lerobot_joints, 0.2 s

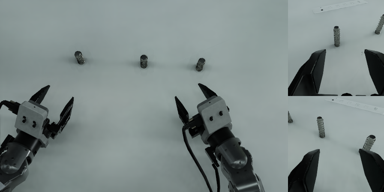R joints -5 -28 12 -18 24 18 13, 301 -98 78, 80 51 -31, 53 -85 -1, 52. L joints -6 79 -42 -18 -59 -21 16, 284 167 86, 87 -38 -31, -40 -92 -1, 51. Camera 111 -13 969, 20 1 -98, 5 -100 0
{"right_j1.pos": -5.3, "right_j2.pos": -28.0, "right_j3.pos": 12.3, "right_j4.pos": -17.8, "right_j5.pos": 24.3, "right_j6.pos": 17.9, "right_j7.pos": 12.6, "right_grip.pos": 63, "left_j1.pos": -5.6, "left_j2.pos": 79.2, "left_j3.pos": -41.7, "left_j4.pos": -18.4, "left_j5.pos": -58.6, "left_j6.pos": -21.4, "left_j7.pos": 16.5, "left_grip.pos": 63}

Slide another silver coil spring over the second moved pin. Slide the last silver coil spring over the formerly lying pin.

{"right_j1.pos": 0.7, "right_j2.pos": -30.1, "right_j3.pos": 7.9, "right_j4.pos": -23.4, "right_j5.pos": 26.5, "right_j6.pos": 19.5, "right_j7.pos": 10.5, "right_grip.pos": 64, "left_j1.pos": -2.2, "left_j2.pos": 87.3, "left_j3.pos": -40.1, "left_j4.pos": -28.1, "left_j5.pos": -62.6, "left_j6.pos": -19.7, "left_j7.pos": 21.8, "left_grip.pos": 64}
